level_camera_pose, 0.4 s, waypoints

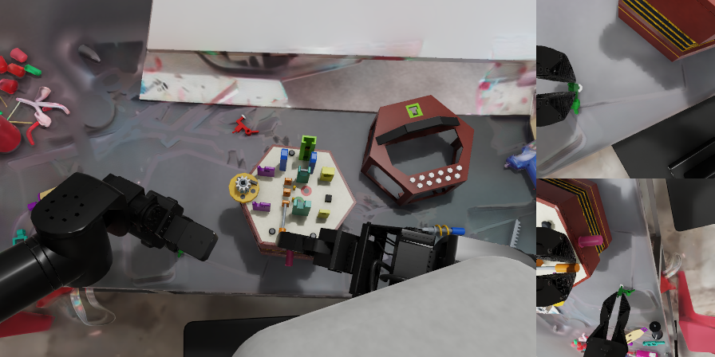R 27 765 138, -60 76 26, -76 -64 10, 11. L -165 878 168, 17 98 -2, -46 6 -88, 10. Camera 914, 0 95 31, 100 0 0
R507691285440576526424436510011 L459720292517598498454506412010

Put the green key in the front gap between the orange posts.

R507691285440576526424436510000 L460713292517598497451506413000
